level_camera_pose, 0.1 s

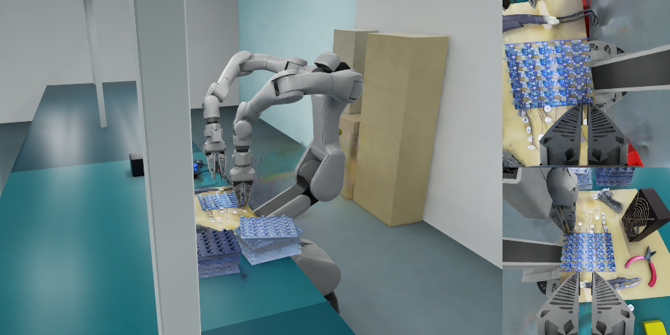R -151 727 1872, 11 91 -41, -97 0 -26, 29. L -37 791 1720, 0 100 0, 98 0 18, 12. Camera 809, 0 34 94, 100 0 0
R462682718511591459403500474029 L491698680500600500598500518012

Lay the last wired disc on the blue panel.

R462682718511591459403500474030 L491695680500600500598500518013
